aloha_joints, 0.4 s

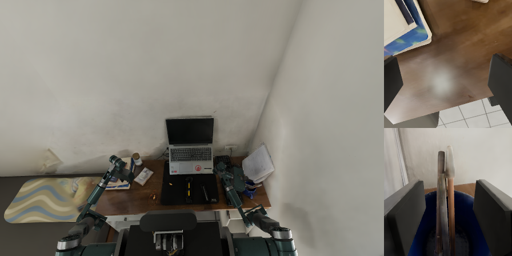R joints -65 86 68 -79 -56 123 92, 446 -485 120, -16 -90 -41, -98 17 1, 37. L joints -119 -71 120 -102 -33 116 -15, 491 402 136, 0 0 -100, -34 -94 0, 62. Camera -105 -67 1266, 70 -1 -71, -3 -100 -2
[-2.068, -1.239, 2.086, -1.774, -0.568, 2.024, -0.269, 0.78, -1.139, 1.501, 1.189, -1.385, -0.970, 2.143, 1.602, 0.46]

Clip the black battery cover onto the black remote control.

[-2.068, -1.239, 2.086, -1.774, -0.568, 2.024, -0.269, 0.78, -1.149, 1.548, 1.086, -1.551, -0.906, 2.174, 1.347, 0.52]
